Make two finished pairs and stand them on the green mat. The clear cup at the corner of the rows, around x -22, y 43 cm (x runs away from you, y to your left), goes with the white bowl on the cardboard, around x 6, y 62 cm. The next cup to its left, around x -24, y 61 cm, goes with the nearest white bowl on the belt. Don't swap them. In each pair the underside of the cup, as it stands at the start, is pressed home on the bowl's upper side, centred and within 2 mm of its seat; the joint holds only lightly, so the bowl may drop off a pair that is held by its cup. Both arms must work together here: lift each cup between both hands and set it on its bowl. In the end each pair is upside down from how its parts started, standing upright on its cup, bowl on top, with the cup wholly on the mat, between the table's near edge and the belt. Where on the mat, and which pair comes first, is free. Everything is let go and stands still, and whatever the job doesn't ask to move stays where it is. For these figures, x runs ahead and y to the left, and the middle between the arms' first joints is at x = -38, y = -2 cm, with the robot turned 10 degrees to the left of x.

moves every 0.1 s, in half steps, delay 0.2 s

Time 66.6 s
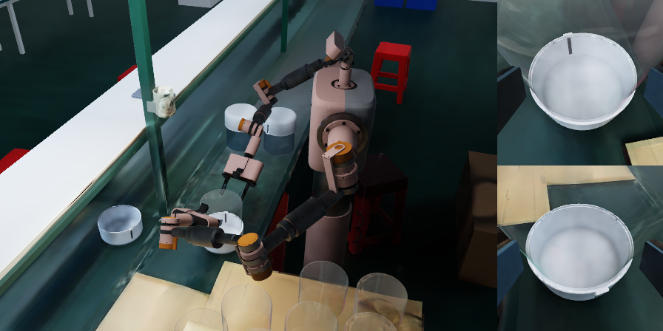C536 R483803624462556426411499545079e524765760 L466802590535560572589501455079e503738487

R497496494 L505498507
R497498496 L507498509
R499498496 L507496509
R499494496 L507494509
R497494496 L507494509
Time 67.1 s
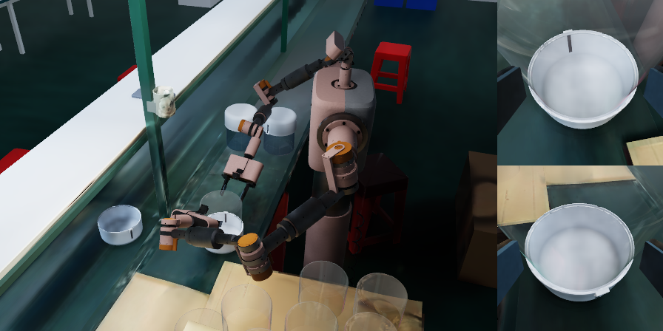C536 R483804624462556426411499545079e524765760 L466803589535560572590501455079e503739487

R497494496 L507496509
R499496496 L507494509
R499496496 L507494509
R497494496 L507494509
R497494496 L507494509
R497496496 L507496509
R499496496 L507496509
R499496496 L507494509
R497494496 L507494509
R497494496 L507494509
R497488496 L507488509
R499484496 L507482509
R499476496 L507476509
R497470494 L507470507
R495476495 L507476507
R495486495 L507486507
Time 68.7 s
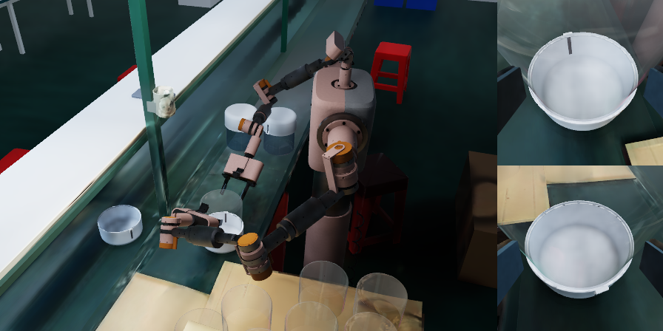C536 R483802624462557427411499545079e524765760 L466801590535560572590501455079e503738487

R497490494 L507492507
R497490494 L507492507
R497490494 L507492507
R497490494 L507492507
R497490494 L507492507
R497490494 L507492507
R497490496 L507492507
R496490497 L507492507
R495490495 L507492507
R497490494 L507492507
R497490494 L507492507
R497496494 L505500507
R497504494 L505508507
R497506494 L507508507
R497504494 L507506507
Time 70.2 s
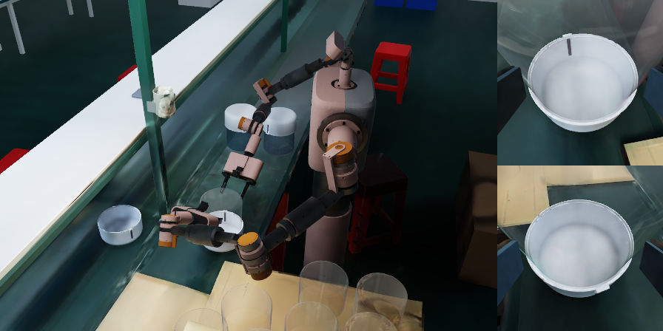C536 R483802624462557427411499545079e524764761 L466801590535560572590501455079e503738487

R500500502 L502502500
R505494509 L497498494
R508496515 L494500487
R511500521 L489504479
R513504522 L487504478
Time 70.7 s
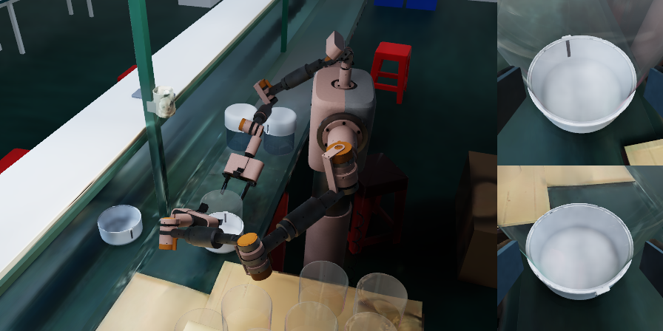C536 R484801624462554425411499545079e525765762 L467802589537558573589500454079e503739487

R511512519502502498500 L489512481
R508520513 L490522487
R508524511504500497500 L492524489
R505526507 L495526493
R503528506 L497528494
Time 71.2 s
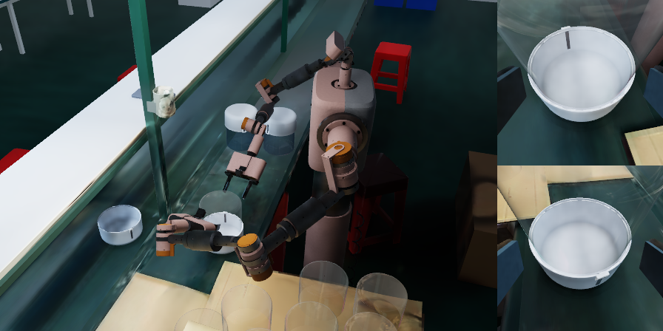C536 R486804628462555426411500546079e527766765 L464805585537558573589500454079e503740488

R503528504504500499500 L500528498
R502528502 L500528498
R500528500504500497500 L500528500
R500530500 L500528500
R500528500504500497500 L500528500
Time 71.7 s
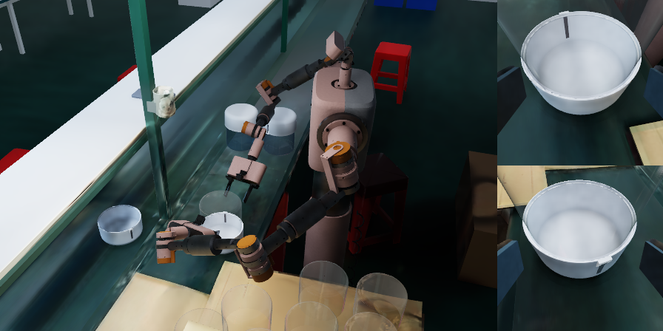C536 R486811630462558427411499546079e528768765 L464811584537558573589500454079e503743490

R502530500 L500528500
R502526500504500497500 L500528502
R502528500 L500528502
R500528498504500499500 L500530500
R500530500 L500528500
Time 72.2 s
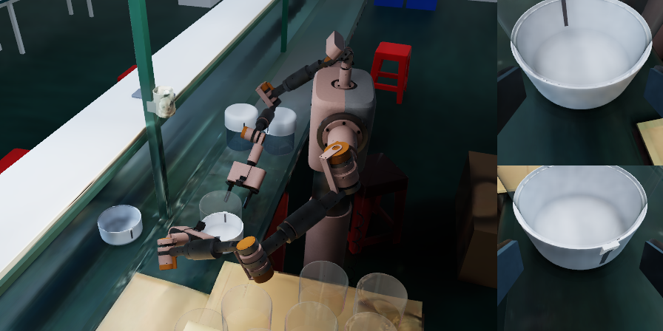C536 R486818630463560429411500546079e529769764 L464819585538558573589500454079e502746492

R502528498504500497500 L500528502
R500530500 L500528502
R500526498 L502528502
R500528498502500500500 L503528504
R499528494 L503528506
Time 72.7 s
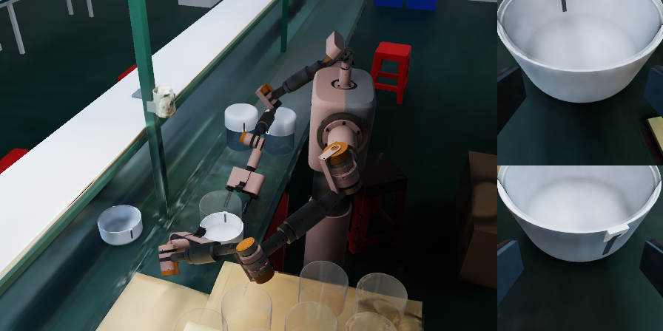C536 R486825630464563431411500546079e529771762 L464826585537558573589500454079e502750494

R499528494 L503528506
R494520487 L508520513
R491512479 L511512521
R491506477 L511506521
R494502487 L508502513
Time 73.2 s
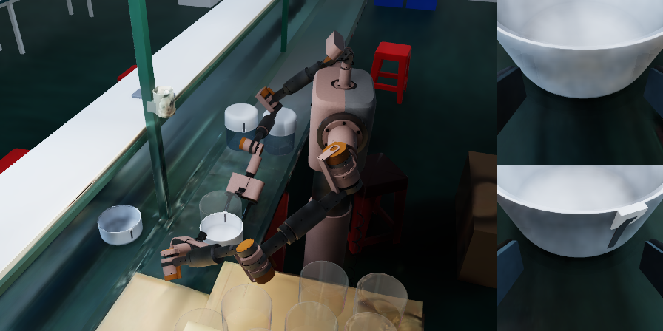C536 R485831627464563431411499546079e530773759 L465832587537558573589500455079e502753497

R497500494 L503500506
R499496496 L505500505
R499494494 L505498505
R499494494 L507496507
R497492494 L507496507
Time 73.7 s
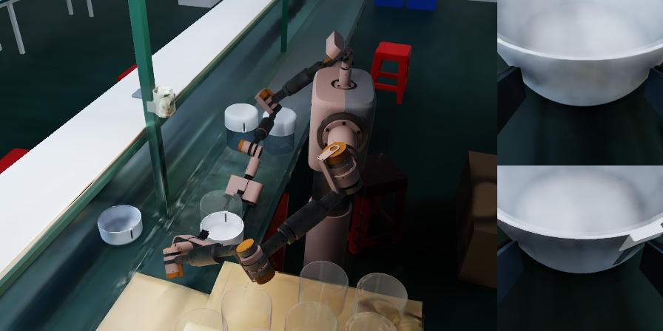C536 R484832625464564432411499546079e529773756 L466832589537558573589500455079e502753497

R497490494500500500492e489490495 L507496507502502500492
R497490492500500500492 L507494509502502500492
R497490492500498500490 L509494509502502498490
R493484491498500502493e495496495 L510490511502502498493
R497486494498500502494 L507490505502500498495
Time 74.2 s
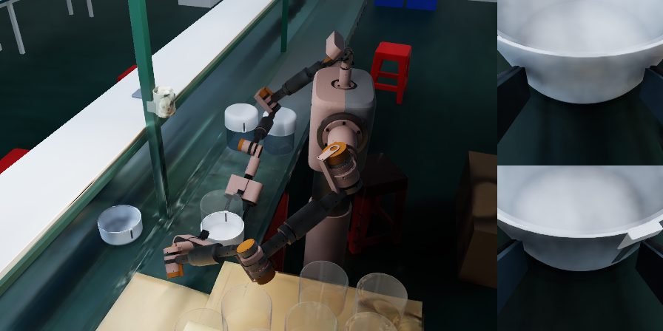C536 R484832626465565433411500546072e528772756 L466832589536559572589501455071e503753496

R497486494498500500495 L507486509
R497484492 L507486507
R497480492496500503506 L507484507
R497472494 L507476507502502500507
R497466494 L505470507
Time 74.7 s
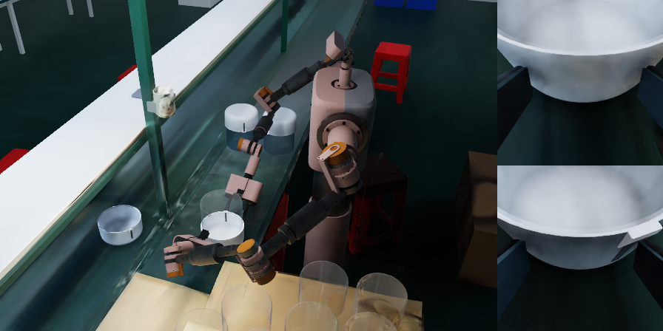C536 R484831626465566433411500546070e527771756 L466831588536559572590500456070e503752495

R495462493 L505466505
R495460493 L507464505
R495460495 L507464507
R497462494 L507464507
R497474492 L507476507
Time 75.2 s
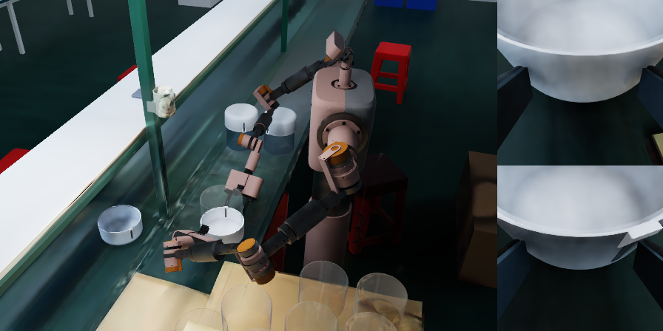C536 R484824626465566433411499546070e526769757 L466824588536559572590500455070e503749493

R495484493 L507488505
R495490495 L507494507
R497490494 L507494507
R497490492 L507494507
R497490492 L507494507
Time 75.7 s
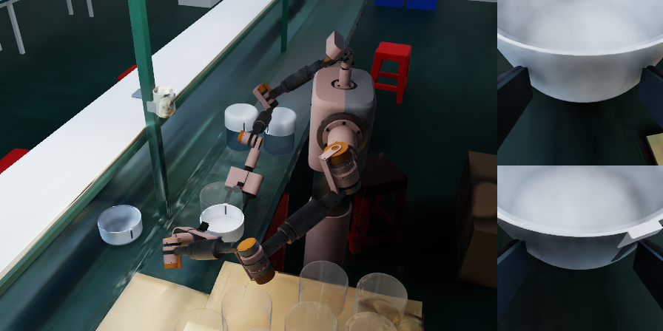C536 R484822626465566433411499546070e525767757 L466822588536559572590500455070e503747492

R497490494 L507494507
R497490494 L507494507
R497490492 L507494507
R495490493 L507494505
R497490494 L505494505
R497488492 L507494507
R497490492 L507494507
R497490494 L507494507
R497478494 L507482507
R497466494 L505470505
R495460495 L505464505
R495468495 L505472505
R497468494 L507472505506502499500
R497464494501500504500 L507468505506502499500
R495462495 L507464505506502501500
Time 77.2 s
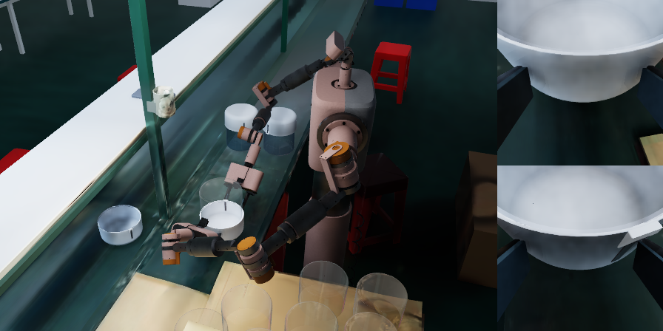C536 R484816626465566433411499546070e523765757 L466817588536559572590500455070e503745490

R495462493499500506500 L507464505506502501500
R495460495499500506500 L507462505508502501500
R497460494499500506500 L507462507508502501500
R497464494 L507466507506502501500
R497464494501500510500 L507468505509502505500
